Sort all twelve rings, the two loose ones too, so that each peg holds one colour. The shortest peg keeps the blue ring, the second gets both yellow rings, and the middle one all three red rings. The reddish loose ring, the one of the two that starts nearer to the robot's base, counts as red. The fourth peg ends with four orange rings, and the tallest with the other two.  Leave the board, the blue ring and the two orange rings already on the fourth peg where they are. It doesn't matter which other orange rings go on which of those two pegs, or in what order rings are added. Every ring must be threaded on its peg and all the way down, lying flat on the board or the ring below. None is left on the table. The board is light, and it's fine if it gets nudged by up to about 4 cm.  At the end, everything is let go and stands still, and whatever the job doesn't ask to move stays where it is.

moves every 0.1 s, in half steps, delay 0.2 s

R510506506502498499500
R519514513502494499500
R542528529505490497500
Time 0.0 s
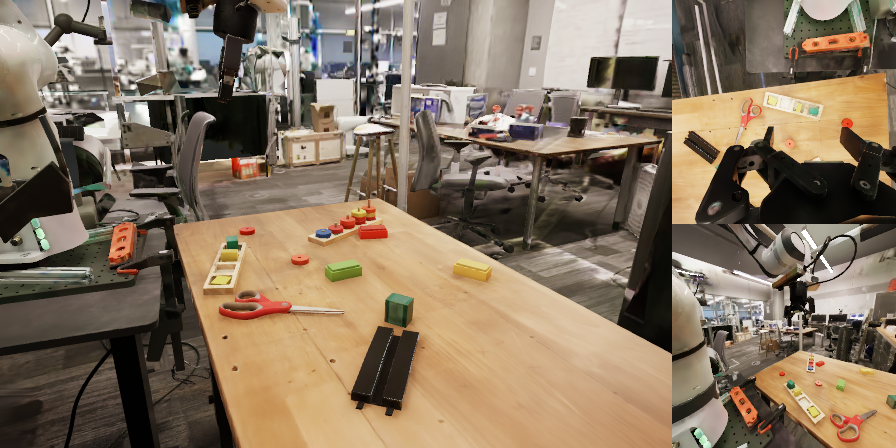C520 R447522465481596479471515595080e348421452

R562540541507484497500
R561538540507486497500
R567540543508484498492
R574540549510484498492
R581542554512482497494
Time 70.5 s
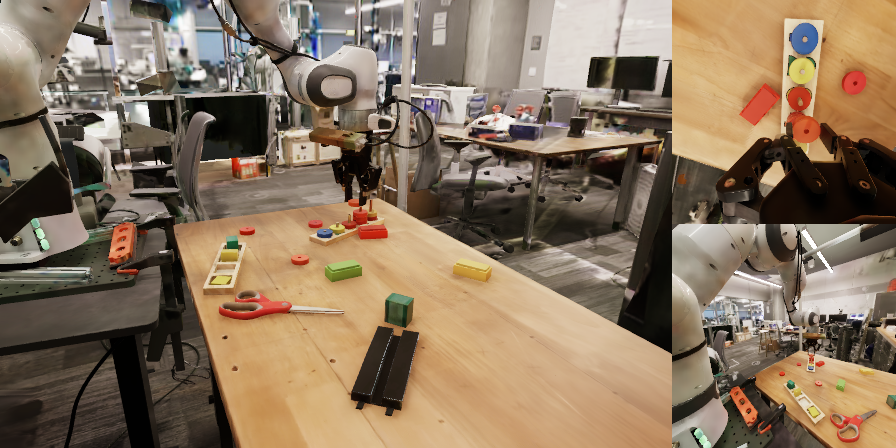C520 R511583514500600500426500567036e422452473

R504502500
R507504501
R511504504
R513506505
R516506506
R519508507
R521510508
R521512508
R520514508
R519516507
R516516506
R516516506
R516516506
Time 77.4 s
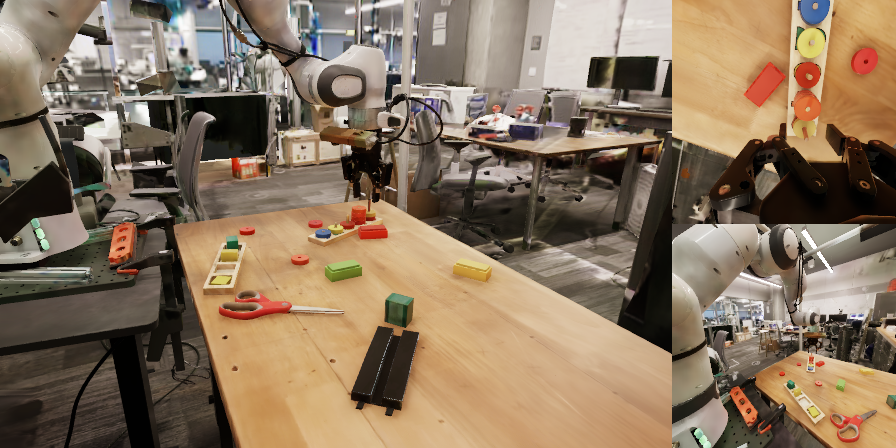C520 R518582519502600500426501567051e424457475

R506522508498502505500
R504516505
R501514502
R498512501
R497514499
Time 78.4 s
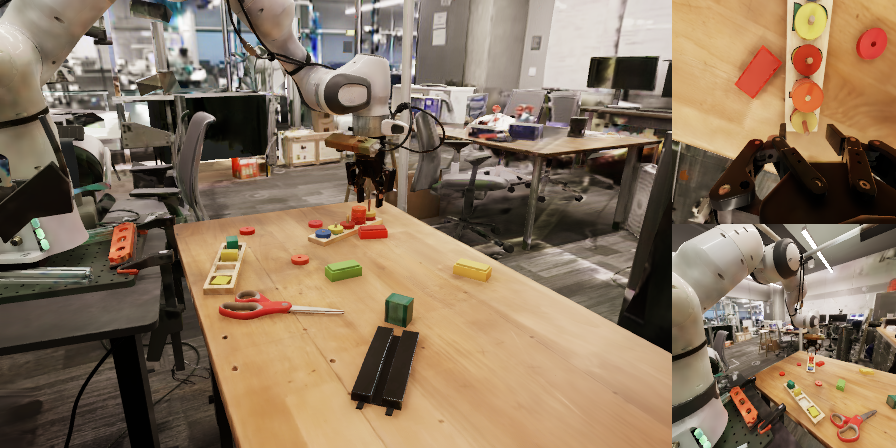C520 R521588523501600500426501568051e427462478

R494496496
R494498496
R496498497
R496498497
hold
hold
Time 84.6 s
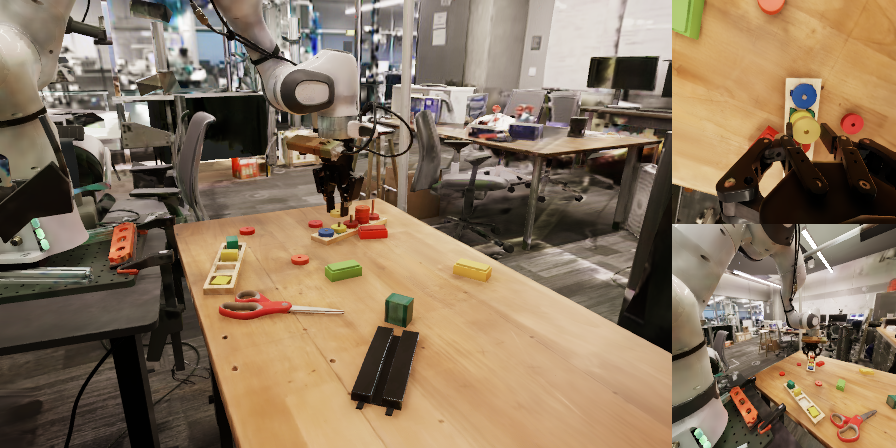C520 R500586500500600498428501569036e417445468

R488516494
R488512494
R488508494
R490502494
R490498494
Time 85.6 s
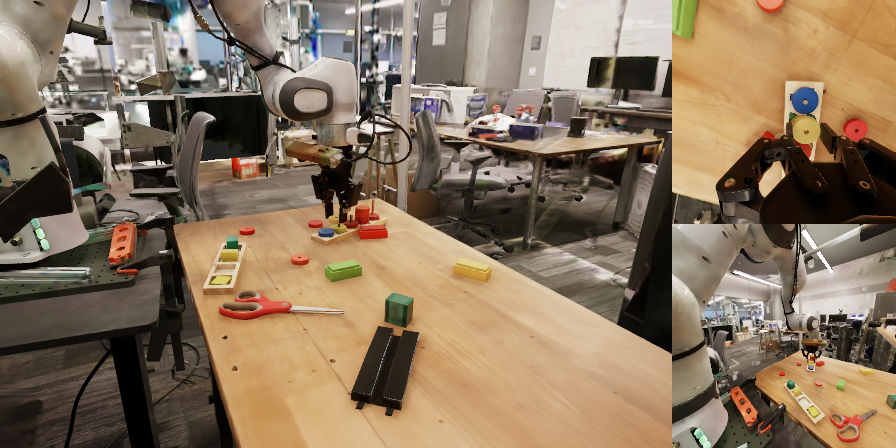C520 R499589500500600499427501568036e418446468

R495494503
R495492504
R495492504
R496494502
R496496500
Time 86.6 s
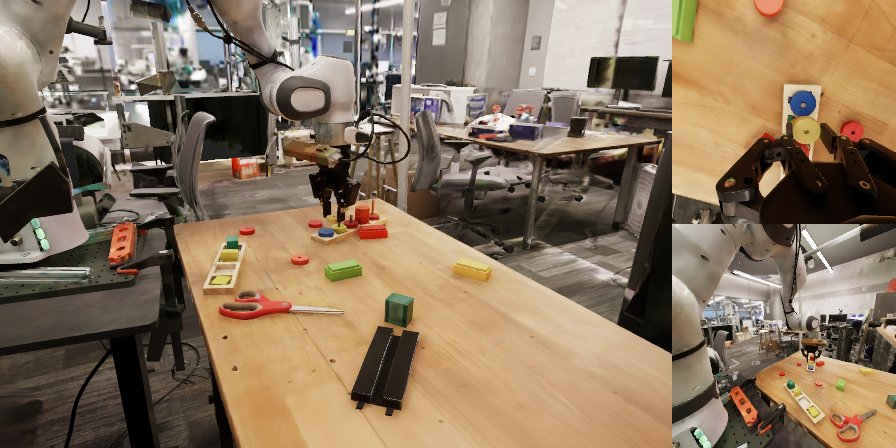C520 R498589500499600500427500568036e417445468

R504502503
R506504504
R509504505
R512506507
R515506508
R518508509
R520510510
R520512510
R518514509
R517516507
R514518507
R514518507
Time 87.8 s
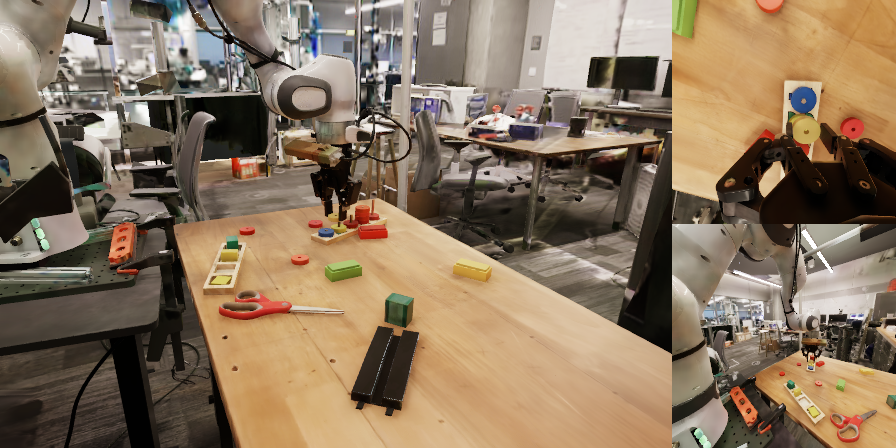C520 R499588500500600500426500568036e417445468

R514516507
R514516507
R514514507
R514514507
R512512506
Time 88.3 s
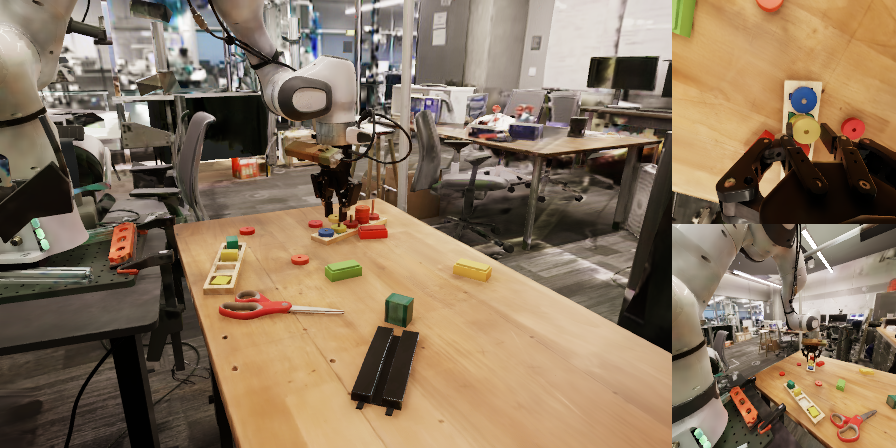C520 R499589500500600500427500568036e418446468

R507510506
R504506503
hold
hold
R496496497
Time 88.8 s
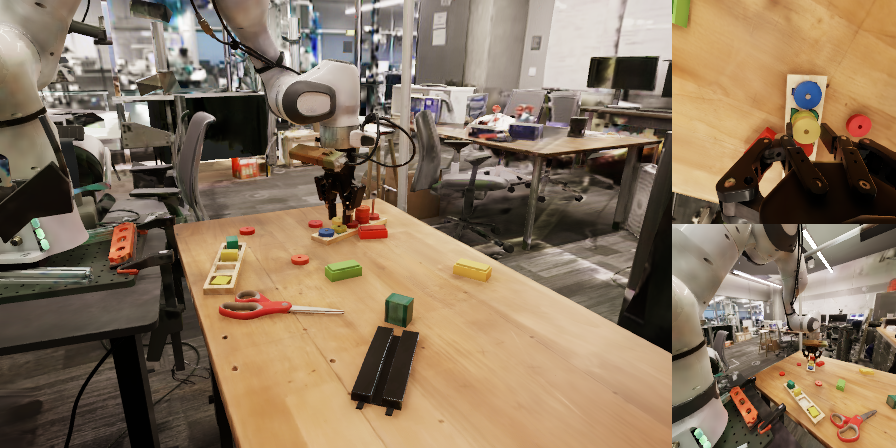C520 R501591501500600501427499568036e420448468

R498494496
R497494495
R497496495
R497496495
R496496497
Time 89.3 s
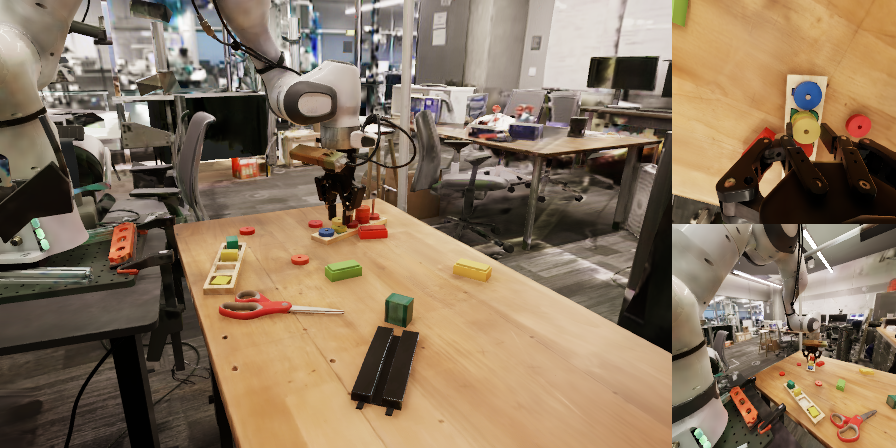C520 R501591502499600500426499568036e420448469

R496496497
R496496497
R496496497
R496496497
R496496497
R496498497
R496498497
R496500497
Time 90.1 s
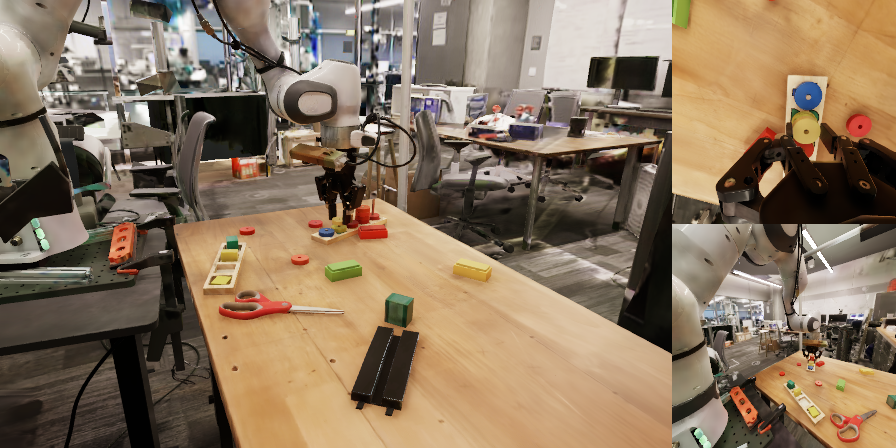C520 R501591501499600500427499568036e420448469

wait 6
R501502502
R501504502
R500510500
R500516500
R500518500
R503516501
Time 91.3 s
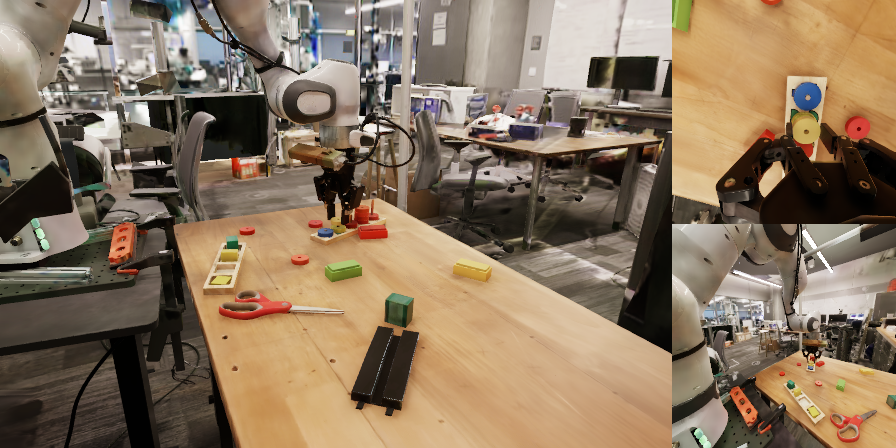C520 R500591501499600499427500568036e419448469

R506514504
R509512505501500497515
R509512505501500497515
R509512505501500497515
R509510505503500496507
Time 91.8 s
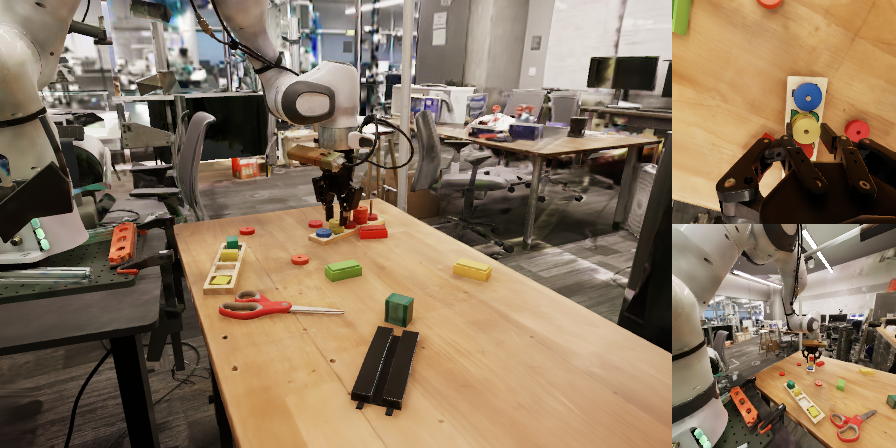C520 R499591500498600499427499568039e419448469

R509508505
R506504504
R505500502
R504498503
R503498501
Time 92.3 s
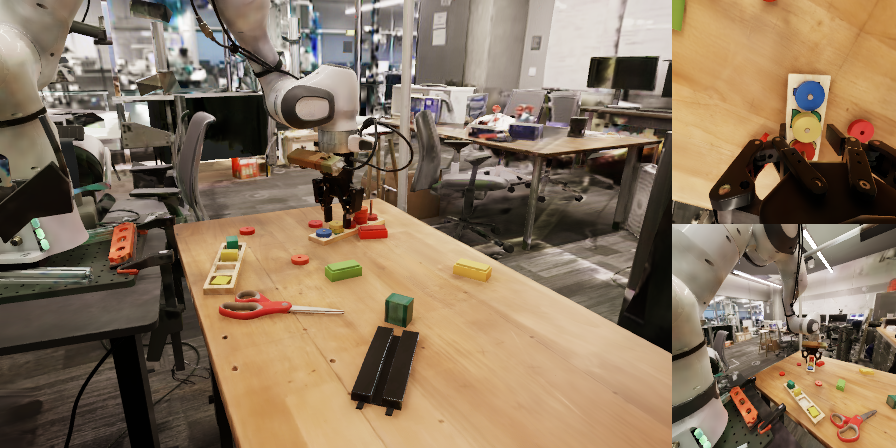C520 R500593501500600500427500568051e420449469

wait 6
R495486498
R489474496
R490452498500506500500
R490432498501512502500
R497426508499526503500
R500428518500538504500
R507456532498546505500
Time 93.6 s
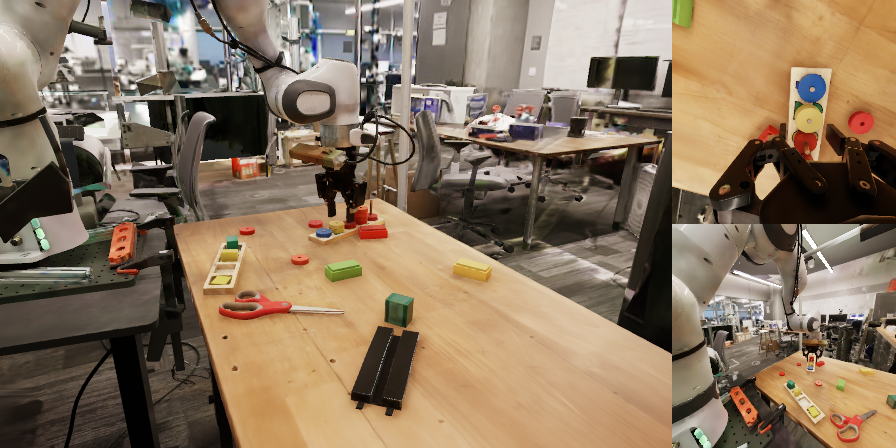C520 R503589501502600500429501570051e419447469

R511482537499546507500
R508500531499536507500
R506518522499532507500
R503528512498528505500
R501532506498526505500
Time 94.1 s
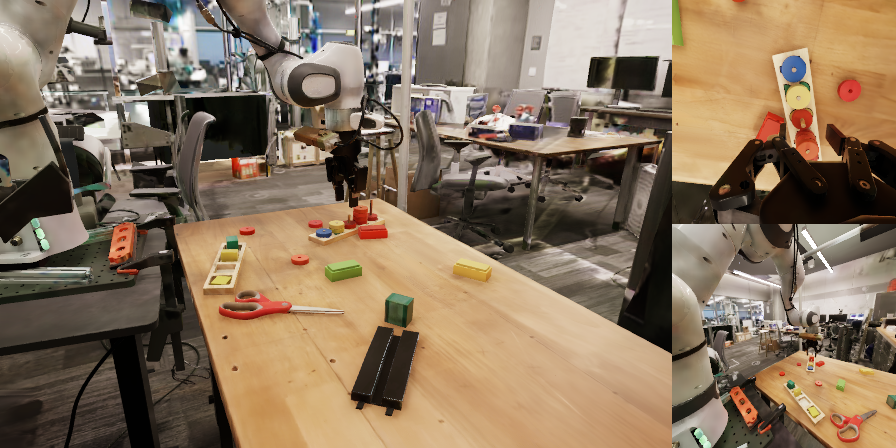C520 R506582507502600501448501585051e417446471

R499528507498522505500
R501524506500520504500
R501520506499518503500
R501520506499516503500
R501520506501514502500
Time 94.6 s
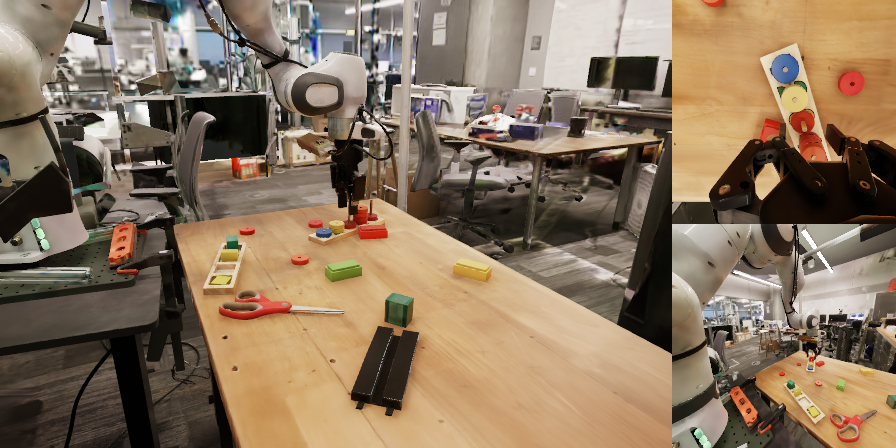C520 R506587507500600500460500591051e419449473

R499514507501512502500
R501510506501508502500
R501504506
R501502506
R500502504
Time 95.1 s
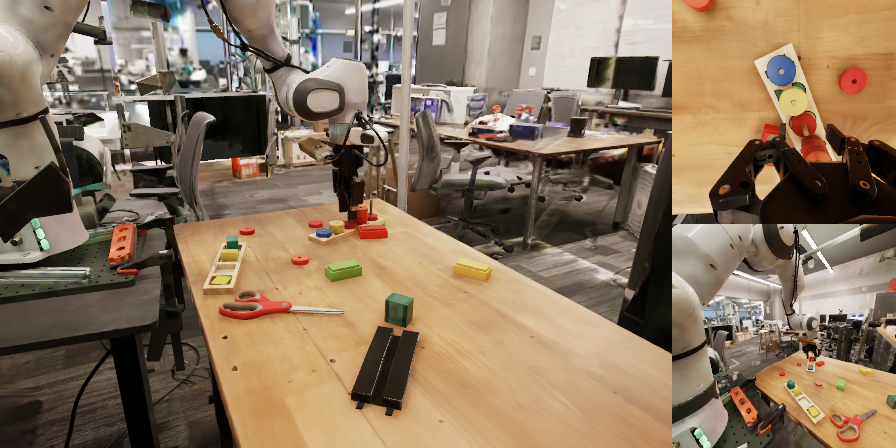C520 R506590507499600500465500594051e420451474

R498502505
R497502504
hold
hold
hold
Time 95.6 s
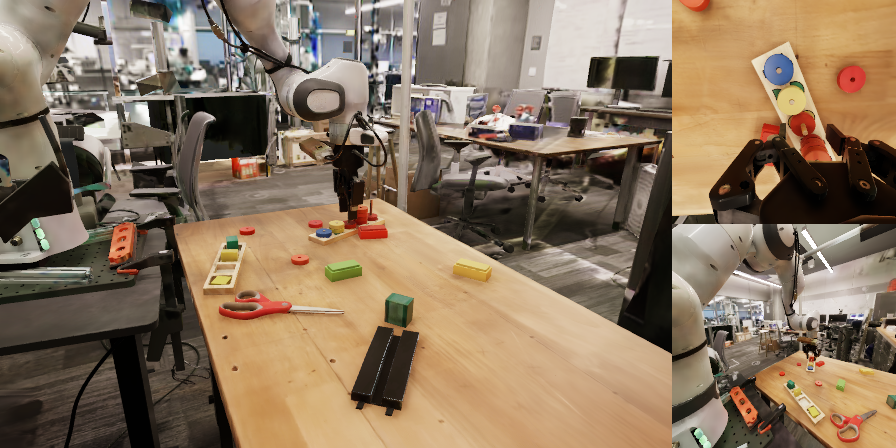C520 R506590508499600500466500594051e420451475

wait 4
R500506500
R501514497
R501512497
R502516499
R504516500
R504518500
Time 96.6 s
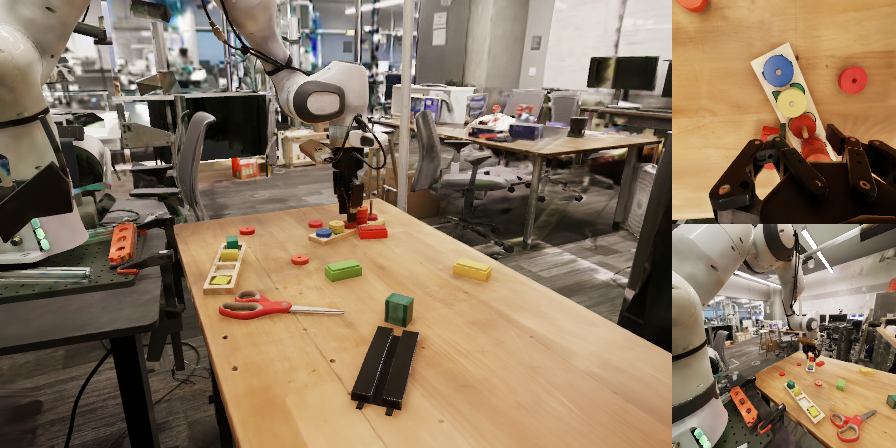C520 R506591508499600500467500594051e421452475

R504516500
R504516500
R507516501
R507512501
R507508501
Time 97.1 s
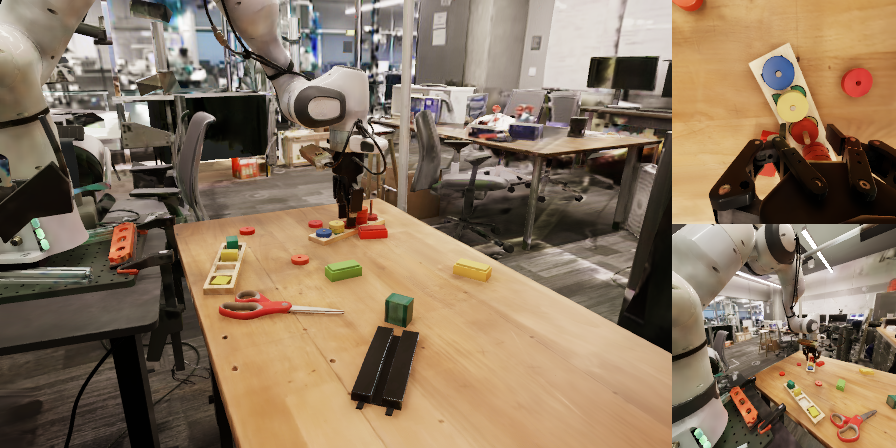C520 R506594508498600499467500594051e422454476

R507504501
R507502501
R507502501
R504502500
R502502499501500497474
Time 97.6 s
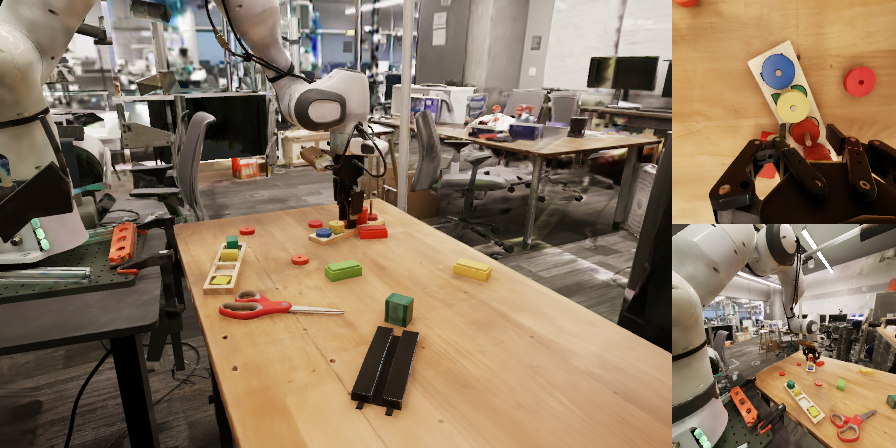C520 R506595508498600499467500594051e423454476

R500500500499500498474
R497500499500500500477
R497500499500500500485
R496500497500500500489
R497500499500500500489
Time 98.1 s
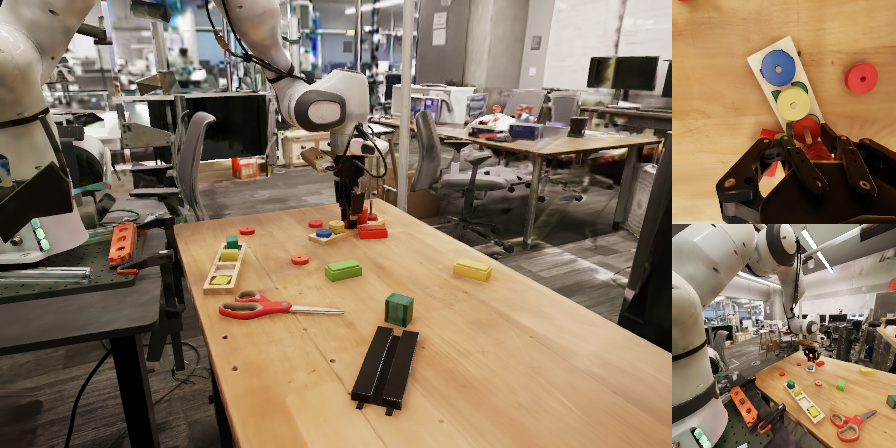C520 R507595508499600500467500594036e423454476

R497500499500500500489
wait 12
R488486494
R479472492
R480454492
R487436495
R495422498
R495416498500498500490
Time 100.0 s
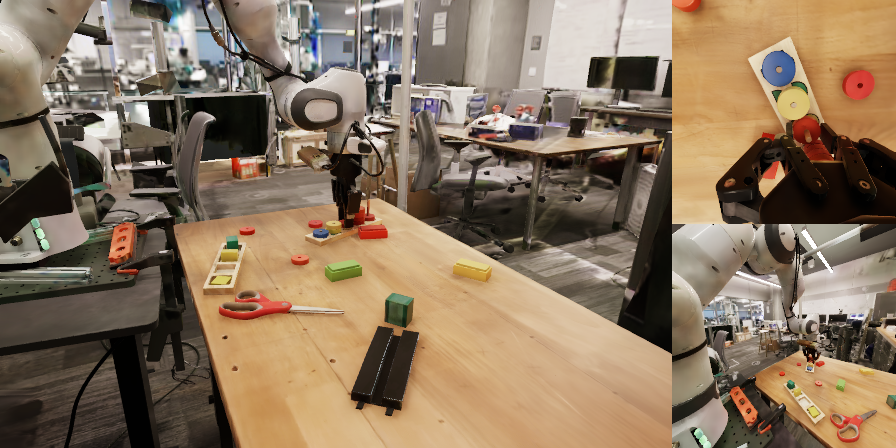C520 R505594507499600500467500594036e421452475

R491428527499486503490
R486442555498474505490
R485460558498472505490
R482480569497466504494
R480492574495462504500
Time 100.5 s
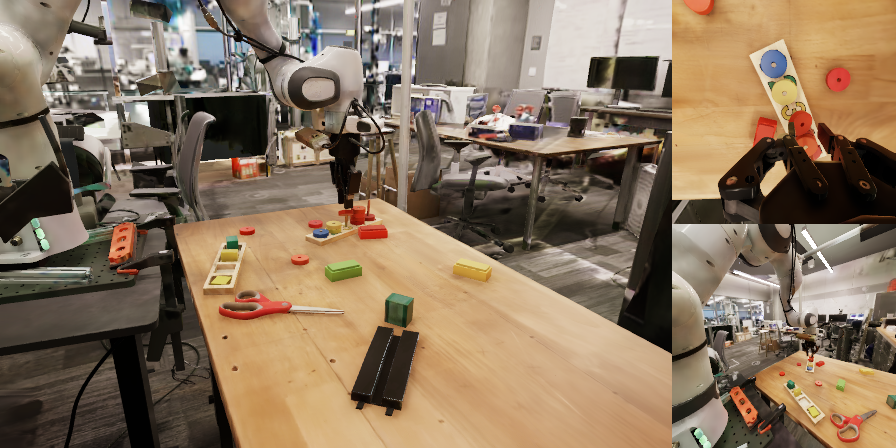C520 R504583512501600501462500592027e417447475

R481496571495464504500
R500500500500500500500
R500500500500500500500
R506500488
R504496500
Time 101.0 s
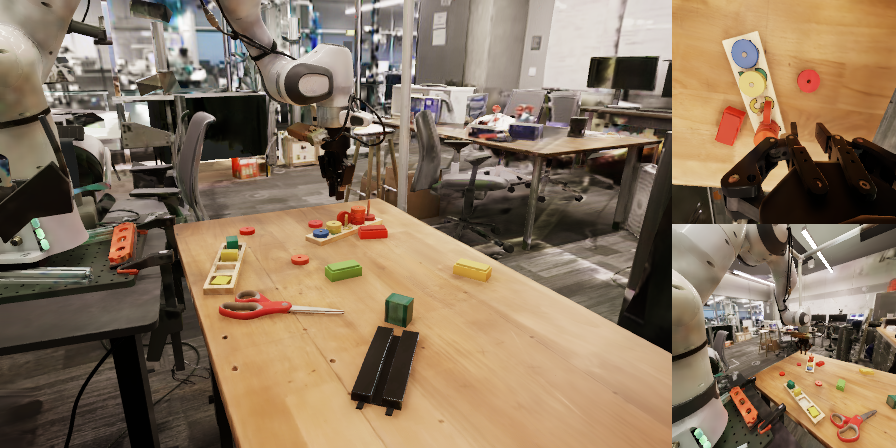C520 R500582522501600501449500586025e415446477

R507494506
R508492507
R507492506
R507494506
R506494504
